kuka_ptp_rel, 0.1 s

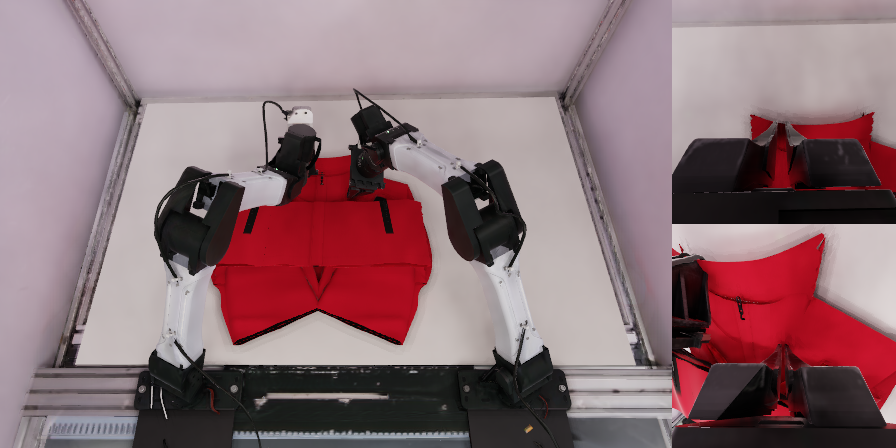R joints 29 134 107 -37 -9 31, 440 -13 33, 31 34 -89, 6 -94 -34, 0. L joints -26 127 78 15 -22 -13, 532 110 39, 86 0 -50, -1 -100 -1, 8. Camera -170 -1 954, 49 3 -87, 0 -100 -3

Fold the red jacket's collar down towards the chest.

R: PTP_REL {A1 0.00, A2 -0.01, A3 -0.02, A4 0.00, A5 0.02, A6 0.06}
L: PTP_REL {A1 -0.11, A2 -0.36, A3 -0.45, A4 0.07, A5 -0.09, A6 -0.04}
L: GRIP(4.7)
